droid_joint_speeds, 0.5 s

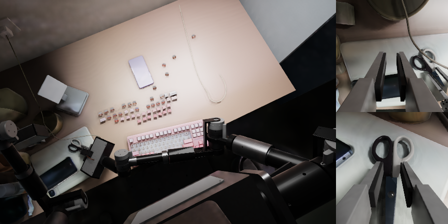R joints 131 -116 -161 -58 -3 48 42, 397 306 35, 61 57 -56, 68 -73 0, 18. L joints -112 -91 99 -111 -3 131 -11, 477 419 134, 4 -1 -100, 1 -100 1, 10. Camera 178 -16 1042, 20 -10 -97, -42 -91 0

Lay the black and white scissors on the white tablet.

[-0.03, 0.00, 0.05, 0.00, -0.03, -0.01, -0.04, 0.64, 0.00, 0.00, 0.00, 0.00, 0.00, 0.00, 0.00, 0.88]
